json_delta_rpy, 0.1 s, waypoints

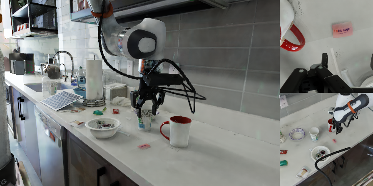R 502 99 138, 5 10 -99, -97 23 -3, 64. Camera 29 -424 366, 63 75 -20, 77 -63 3

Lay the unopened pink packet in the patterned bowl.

{"arm": {"position": {"x": -1.9, "y": 4.1, "z": -66.4}, "rotation": {"roll": -5.4, "pitch": 2.7, "yaw": 7.6}, "grip": 0.77}}
